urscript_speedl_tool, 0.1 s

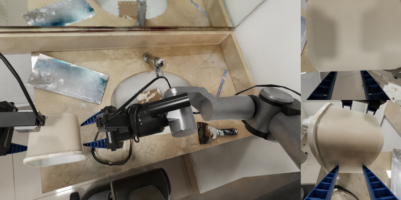R -20 574 72, -82 53 -19, -23 0 97, 52. L -163 564 55, 47 88 -10, 8 -16 -98, 47. Camera 718, 28 91 31, 96 -29 0

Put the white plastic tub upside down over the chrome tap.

speedl(in_tool([-0.013, -0.008, 0.011, 0.00, 0.00, 0.00]), a=5) # right
rq_move(126) # right
speedl(in_tool([-0.006, 0.006, 0.012, 0.00, 0.00, 0.00]), a=5) # left
rq_move(133) # left
